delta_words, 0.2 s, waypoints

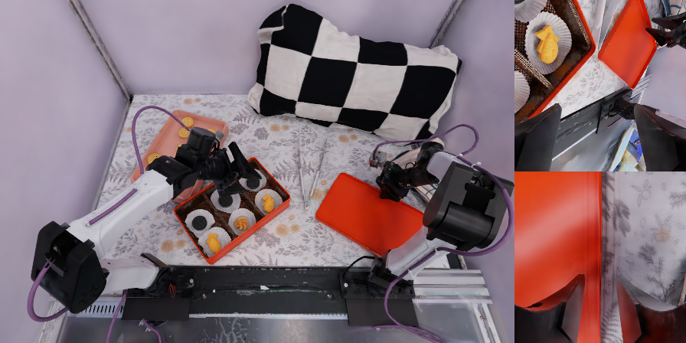R 401 833 410, -41 86 29, 55 -2 83, 34. L -38 677 367, 67 66 35, 65 -75 17, 69. Camera 857, -2 86 51, 100 2 0

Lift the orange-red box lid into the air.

R tipaway 0 close 1 L right 3 up 51 near 7 tipaway 8 cw 10 tipright 15 open 1
